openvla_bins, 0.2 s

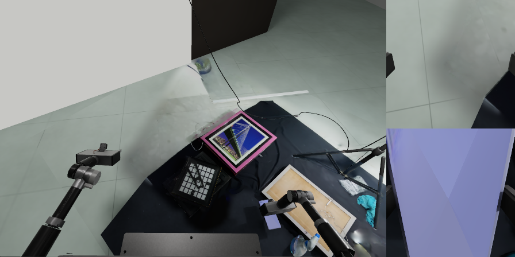R 425 475 1024, 0 62 78, 99 -13 10, 71. L -414 111 926, -1 -13 99, 100 5 2, 82. Base. Camera 1163, 1 -62 -78

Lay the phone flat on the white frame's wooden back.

128 127 126 128 128 128 177 128 128 128 128 128 128 255 128 128 128
